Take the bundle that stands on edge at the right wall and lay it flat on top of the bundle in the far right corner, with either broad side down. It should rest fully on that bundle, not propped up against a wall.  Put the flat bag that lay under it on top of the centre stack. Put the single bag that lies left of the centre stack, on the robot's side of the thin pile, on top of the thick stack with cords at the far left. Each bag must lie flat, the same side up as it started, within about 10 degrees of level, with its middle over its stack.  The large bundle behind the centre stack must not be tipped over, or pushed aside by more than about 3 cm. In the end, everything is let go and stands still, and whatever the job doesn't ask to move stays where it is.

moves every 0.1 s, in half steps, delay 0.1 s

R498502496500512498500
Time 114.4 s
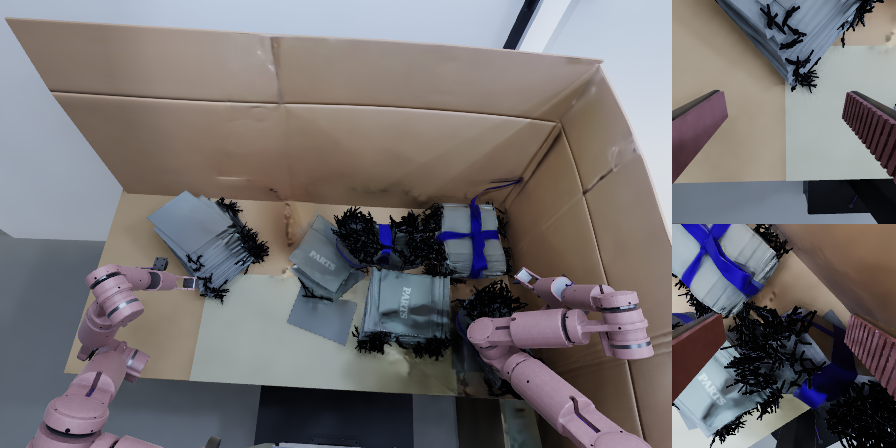C563 R622748325502595530569520430082e581719293 L402762335504596528600498493082e374735289

R498502492498522498500
R491508482496542496500e432490469
R489512475494564492500e413492450
R480514467494572494500
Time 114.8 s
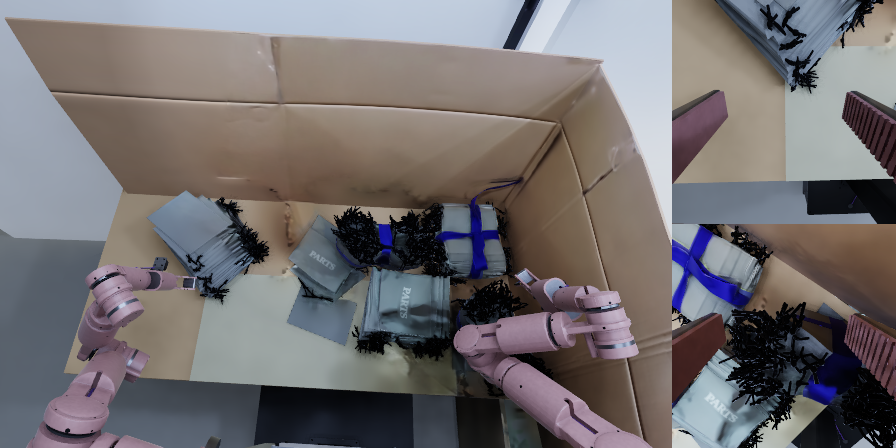C563 R621749321513596526547517413082e573719288 L402762335504596528600498493082e374735289

R484514465493580490500
R484516463491582490500
R482514467491580490500e499516482
R482514467491582490500e520520501
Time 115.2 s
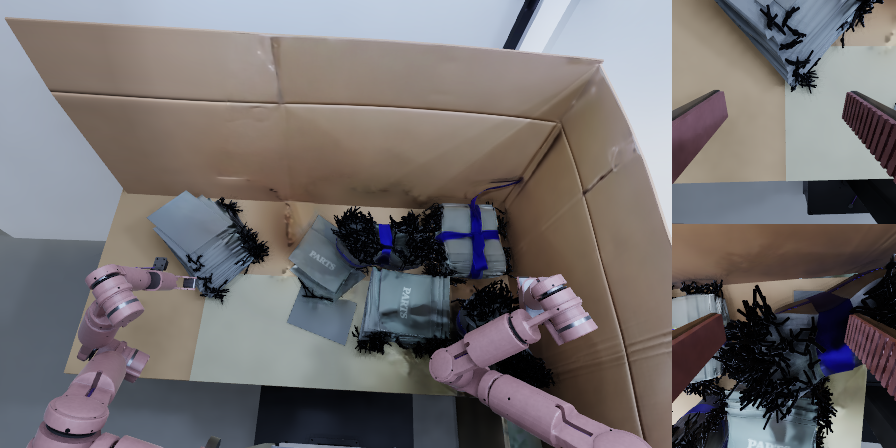C563 R617753313528596507486511402082e561719279 L402762335504596528600498493082e374735289

R488512465493582490500
R486512465493582490500
R486512467491582490500
R488510471491574490500
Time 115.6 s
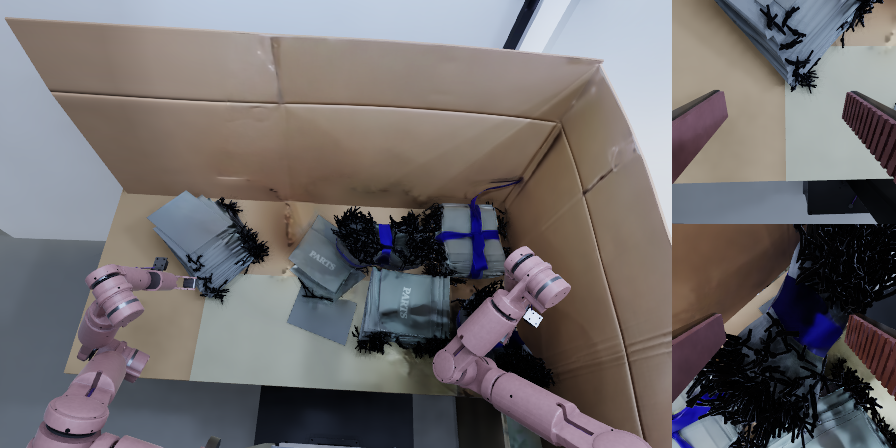C563 R613757306531594484436508424082e563720279 L402762335504596528600498493082e374735289

R491510472493568490500
R495506480496548492500
R497502490498528496500
R500500498500514498500e488484503
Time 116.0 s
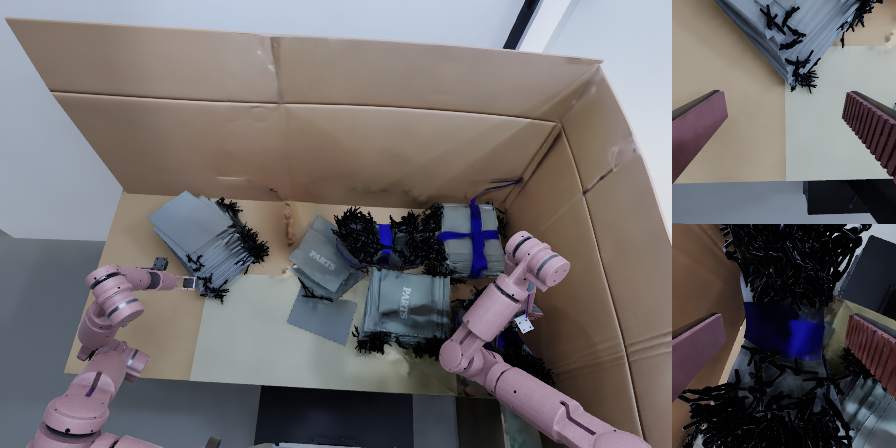C563 R610760299522591464406509466082e566719283 L402762335504596528600498493082e374735289

R504498502e486484499
R500496502
R502496502
R504496502
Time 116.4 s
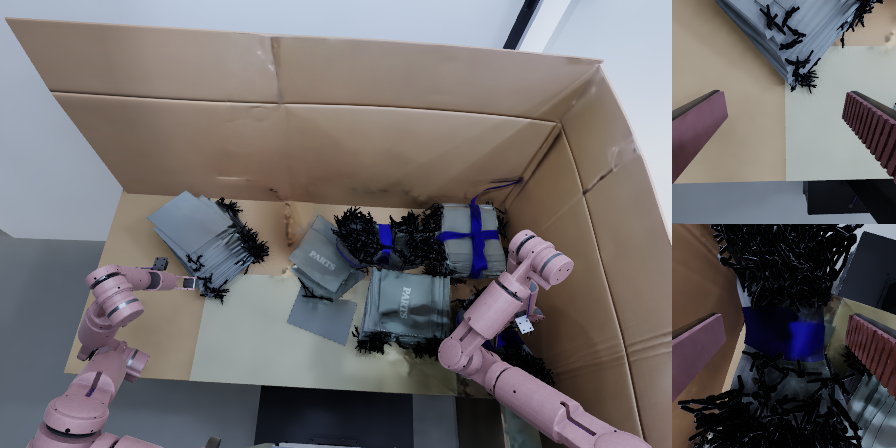C563 R610760299520591463405509470082e565717284 L402762335504596528600498493082e374735289

R504496502
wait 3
R500506500
R502514500500498498500
R502528502
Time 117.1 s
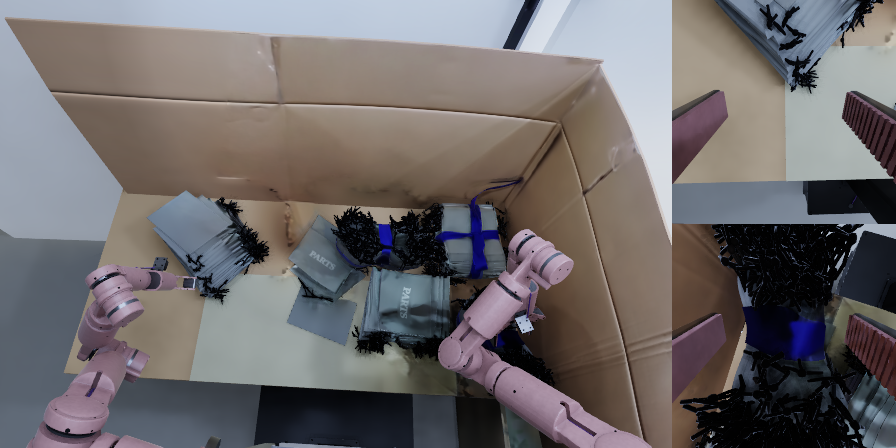C563 R610760299521591463405510471082e565717284 L402762335504596528600498493082e374735289

R502538502500496500500
R504538500
R504538500
R504540500
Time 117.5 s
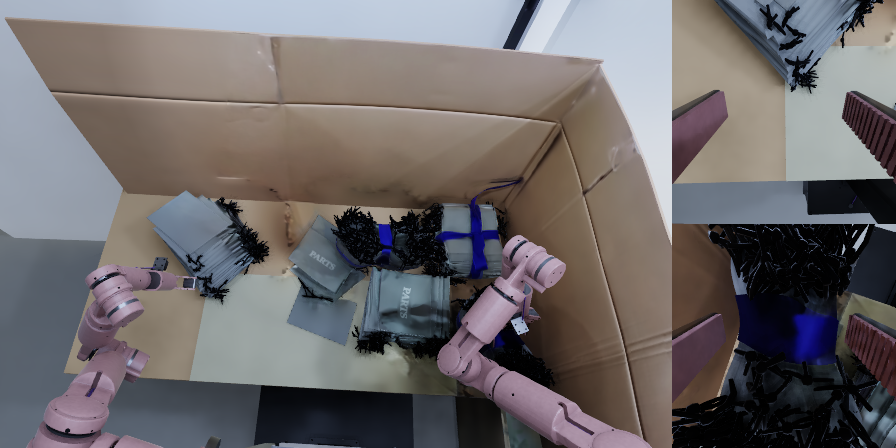C563 R611768300523591464406511468082e566721281 L402762335504596528600498493082e374735289

R504542500
R504542498
R502540498
R502530500
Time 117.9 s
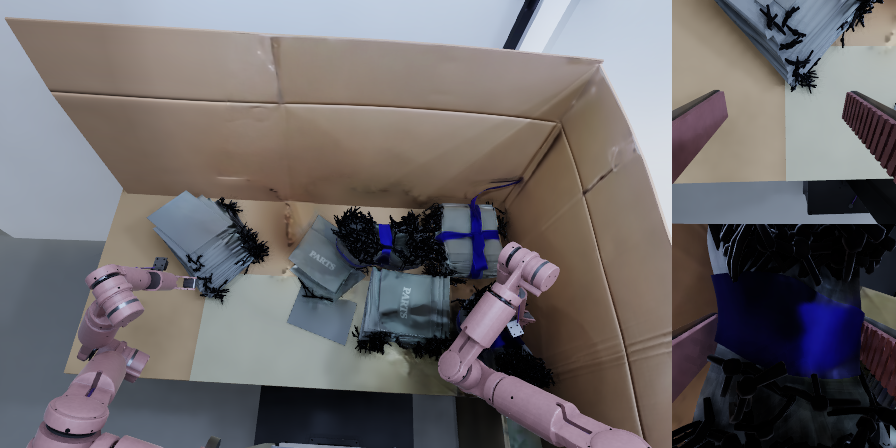C563 R612775300523591464406511468082e566725279 L402762335504596528600498493082e374735289

R502518500e518520493
R502508498e516516495
R504502500
hold
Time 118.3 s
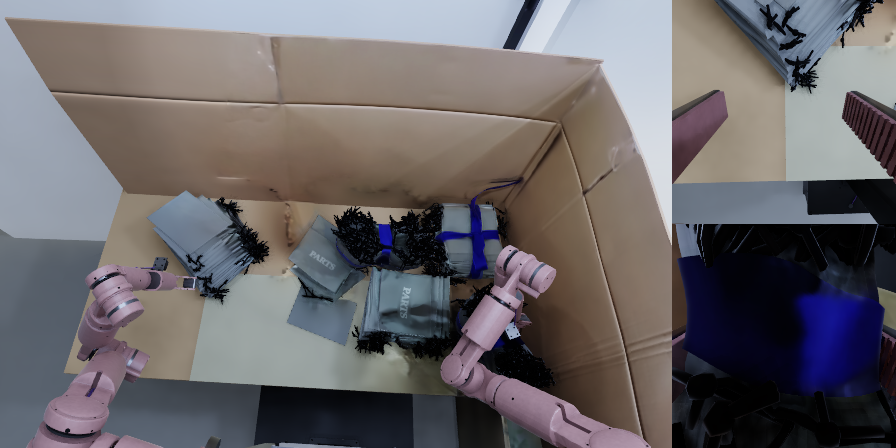C563 R612780300522591464406510469082e568728277 L402762335504596528600498493082e374735289

hold
R500500500500500500460
R500500500500500500460
R500500500500500500460
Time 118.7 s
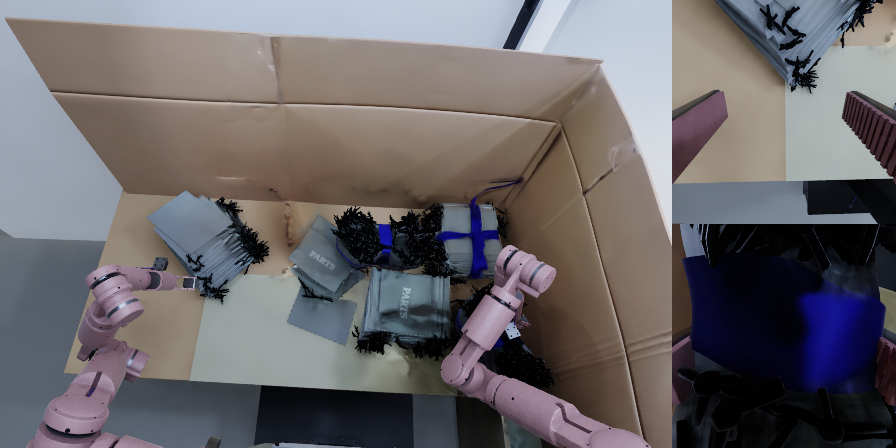C563 R612780300522591464406511469072e568728277 L402762335504596528600498493082e374735289

R500500500500500500460
R500500500500500500460
R500500500500500500460
R500496500
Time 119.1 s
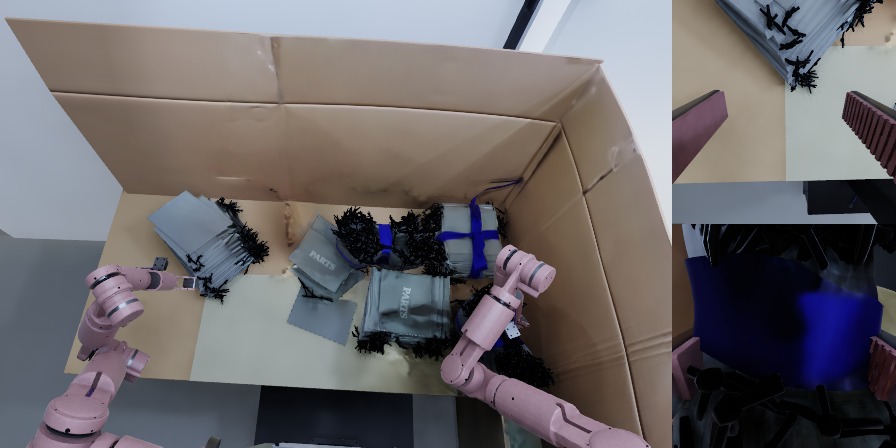C563 R612780300522591464406511469069e568728278 L402762335504596528600498493082e374735289

R500492500
R498470502
R498450504
R497424510
R495404514
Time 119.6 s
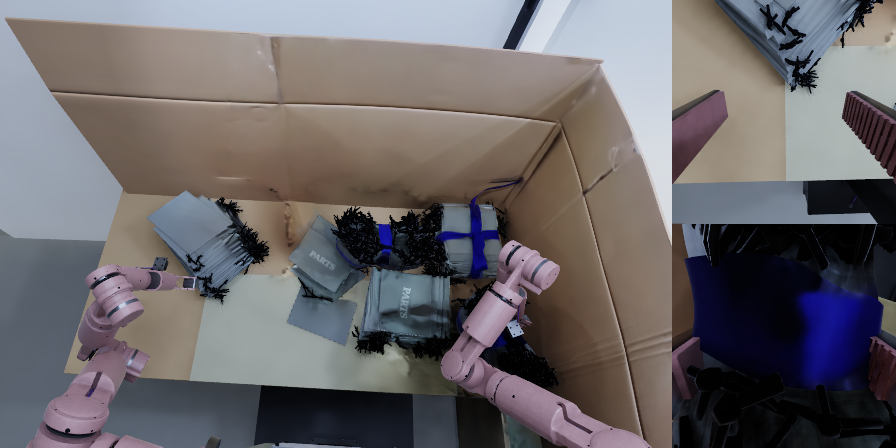C563 R611772300522590462406509468069e568724280 L402762335504596528600498493082e374735289

R493402516
R495406516e480426533
R497434512e475434521
R494460508
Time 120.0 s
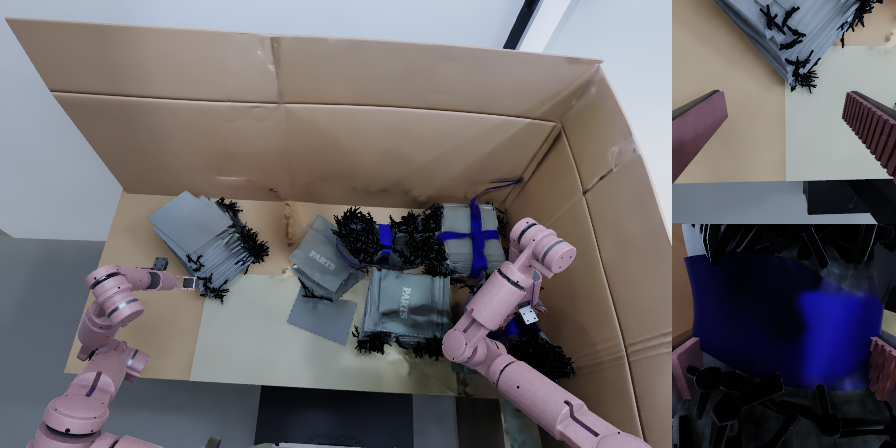C563 R611752303523590464406511468069e567713288 L402762335504596528600498493082e374735289

R498482502
hold
hold
hold
